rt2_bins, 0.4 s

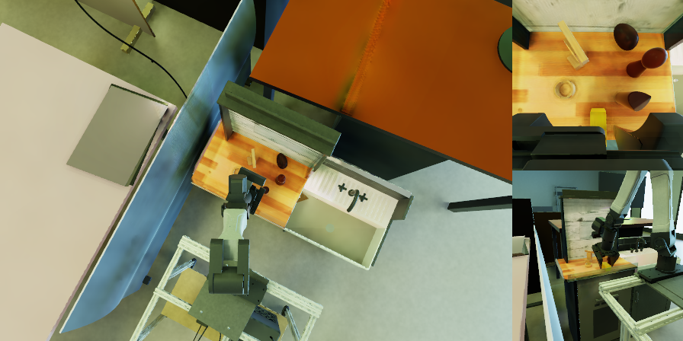R 264 104 22, 42 -2 -91, 0 -100 2, 63. Camera 196 27 1287, 14 7 -99, 44 -90 0

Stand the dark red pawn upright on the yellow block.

0 128 129 128 128 128 128 40
